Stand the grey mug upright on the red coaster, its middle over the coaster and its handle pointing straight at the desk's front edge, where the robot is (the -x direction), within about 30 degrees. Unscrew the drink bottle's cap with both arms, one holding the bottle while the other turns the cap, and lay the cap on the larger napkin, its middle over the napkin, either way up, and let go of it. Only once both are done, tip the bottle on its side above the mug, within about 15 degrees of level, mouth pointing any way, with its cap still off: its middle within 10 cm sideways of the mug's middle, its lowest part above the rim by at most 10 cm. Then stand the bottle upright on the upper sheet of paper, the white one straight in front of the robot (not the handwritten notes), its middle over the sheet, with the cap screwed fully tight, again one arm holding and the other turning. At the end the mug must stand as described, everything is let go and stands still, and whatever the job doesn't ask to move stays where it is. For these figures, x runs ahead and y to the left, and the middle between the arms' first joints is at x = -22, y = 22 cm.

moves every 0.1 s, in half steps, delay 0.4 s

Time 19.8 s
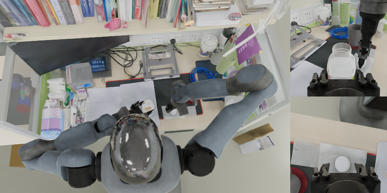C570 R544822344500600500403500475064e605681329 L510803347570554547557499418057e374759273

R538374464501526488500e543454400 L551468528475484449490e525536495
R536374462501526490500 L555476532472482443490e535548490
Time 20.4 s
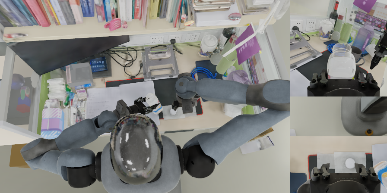C570 R552789336509600497400509495064e614666306 L519789351580538547559467426057e378763273

R507482493e487468476 L583478529462494458490
R502494498e479466486 L590482524458498465490e606566504
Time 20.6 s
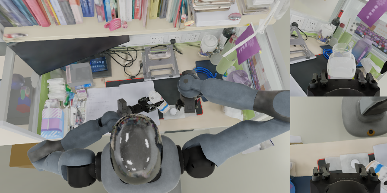C570 R556778333512599496401513504064e617662298 L525788354584526548554446435057e383769272

R504498500 L597478519458506475490e611556518
L601478515460512481490
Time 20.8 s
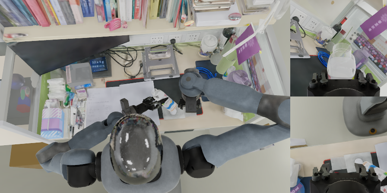C570 R558771331515599496401515509064e617659293 L532787356585517550545429447057e391776271

L601476515463518490490
Re485480494 L603476511462524496490
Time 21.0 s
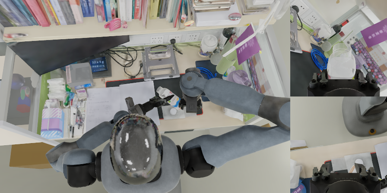C570 R558770331514599496402515510064e616657291 L541786358587513548535416459057e400783271

Re483476494 L601476511464526500490
L601478511466526500490
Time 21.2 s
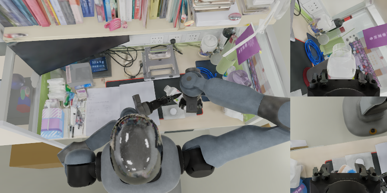C570 R558770331515599496402515510064e615655290 L555785359590514541526406476057e414789275

L589482510470522501490e563464604
L575488512474518501490e545454600
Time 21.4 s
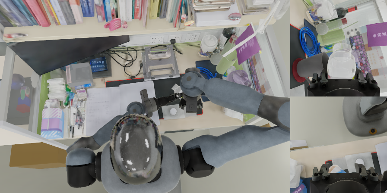C570 R558770331515599496402515510064e614655290 L563784358593517533523404485057e421790280

L549494511486512502490
L534494506492508501490
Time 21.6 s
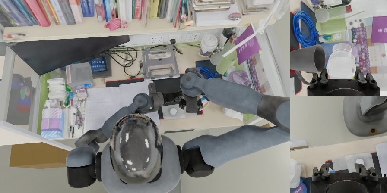C570 R558770331515599496402515510064e613653290 L574783358596521520522403496057e430789290

Re491486495 L516494502496504500490e503480530
Re490488497 L508490503e493484523
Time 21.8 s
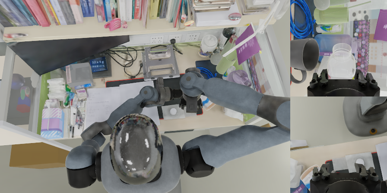C570 R558770331515599496402515510064e613653290 L584781359597523508523403508057e438785301

L502492502
L502490502
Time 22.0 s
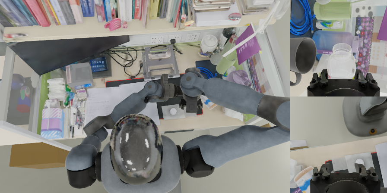C570 R558770331515599496402515510064e613653290 L587781359597524505524403510057e440783305

L502488500
L502488502
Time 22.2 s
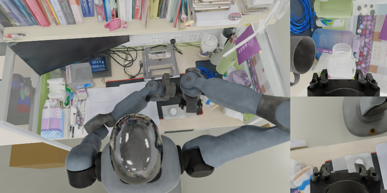C570 R558770331515599496402515510064e612652289 L588781359597524503524403510057e440781307

L502490500
L502494500
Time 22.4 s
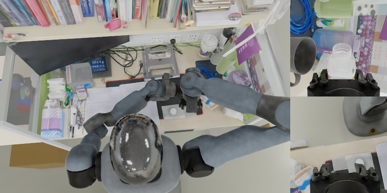C570 R558770331515599496402515510064e612651289 L588782359597524503524403510057e439781308

L502496500
hold
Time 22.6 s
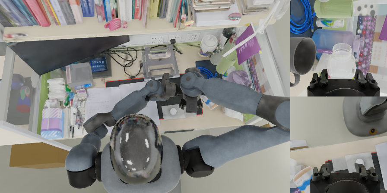C570 R558770331515599496402515510064e612651289 L588781359597524503524403510057e439781308

hold
L490500497500498496490
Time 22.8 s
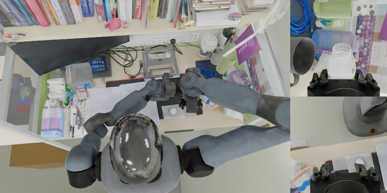C570 R558770331515599496402515510064e612651289 L588781359597524504524403510057e439781308

L478502496503496494490
L445514492508492487490e424506476
L423514487511490477490e400506459
L400530475513488475490
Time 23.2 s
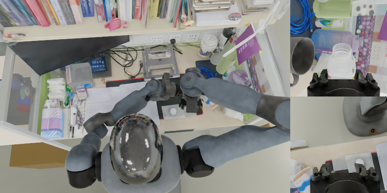C570 R558770331515599496402515510064e612651289 L588780359597523504523403510057e439781308

L393526466515486470490
L383526467519486472490
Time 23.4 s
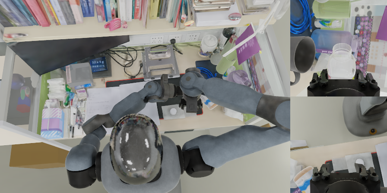C570 R558770331515599496402515510064e612651289 L585780359598519506519402509057e435782305

L380526473523486478490
L382522477531488489490
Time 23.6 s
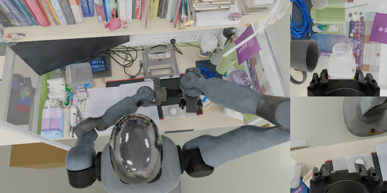C570 R558770331515599496402515510064e612651289 L576781358599510511509401505057e424783300

L384524475536488500490
R498510502500498500500 L394516480543492515490
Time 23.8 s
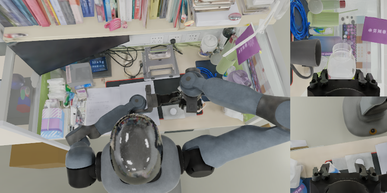C570 R558770331515599496402515510064e612651289 L564783355599497516498400498057e415785290

R493520505500496502500 L406514480547494527490
R485548512499490506500 L423502487550496538490
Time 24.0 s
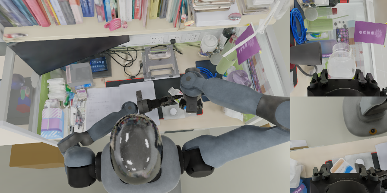C570 R558770331515599496402515510064e612651289 L552785352597489520491401487057e406784282

R476568519501486508500 L435500489551498548490
R468592521499482510500 L451490491552498554490e441444483
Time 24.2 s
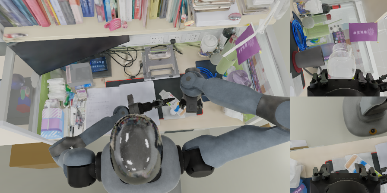C570 R558770331515599496402515509064e611651290 L540788350597488523494404473057e397780277

R463606526499476510500 L459488491550498558490e453452485
R465614524497476510500 L465484488548500558490
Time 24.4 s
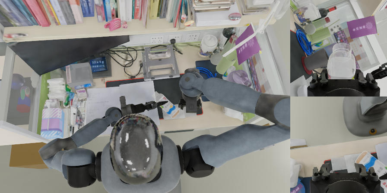C570 R557773332514599497401514507064e611652292 L531790349597496523506410457057e389774274

R465614526499478512500e490578589 L463486492550500560490
R469600523499480510500e492574572 L467488490548498558490
